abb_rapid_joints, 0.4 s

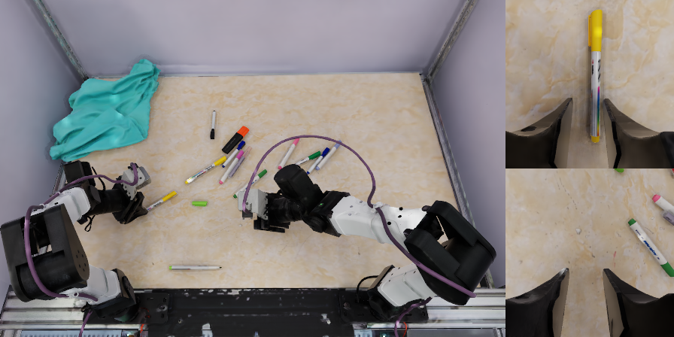R joints 47 81 37 -1 -23 -40, 208 -19 73, 15 75 -64, 97 0 23, 38. L joints 21 83 34 -25 43 69, 264 305 28, 43 -57 -70, -81 -59 -2, 30. Camera -156 -26 969, 49 2 -87, 0 -100 -3
T_ROB_R: MoveAbsJ [46.6,80.9,37.1,-0.7,-23.1,-40.2], vmax, fine, tool0;
T_ROB_R: g_MoveTo 38.1;
T_ROB_L: MoveAbsJ [20.9,83.0,34.5,-24.6,43.2,68.5], vmax, fine, tool0;
T_ROB_L: g_MoveTo 29.9;

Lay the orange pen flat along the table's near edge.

T_ROB_R: MoveAbsJ [46.6,81.0,37.1,-0.7,-23.1,-40.2], vmax, fine, tool0;
T_ROB_R: g_MoveTo 37.7;
T_ROB_L: MoveAbsJ [20.3,84.6,32.8,-22.7,42.8,67.8], vmax, fine, tool0;
T_ROB_L: g_MoveTo 31.1;
